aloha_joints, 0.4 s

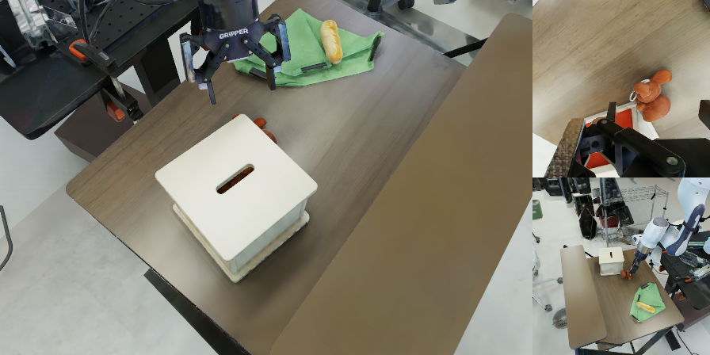R joints 26 35 -23 -137 -3 186 42, 544 -12 79, 27 -17 -95, 51 86 0, 88. Camera 820 -266 535, -30 34 -89, 74 67 1
[0.455, 0.609, -0.409, -2.400, -0.047, 3.246, 0.736, 1.00]

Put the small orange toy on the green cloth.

[0.434, 0.642, -0.399, -2.364, -0.068, 3.268, 0.740, 1.00]
